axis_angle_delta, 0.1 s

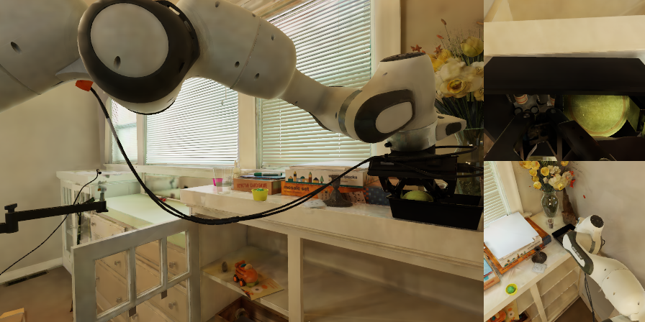R 862 -276 35, 51 7 -86, -13 99 0, 64. Camera 197 -453 164, 62 78 -3, 78 -62 -2

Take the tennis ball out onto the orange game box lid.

position: -0.5 0.2 2.2; rotation: 0.62 0.78 0.02 0.2; gripper: 2.4
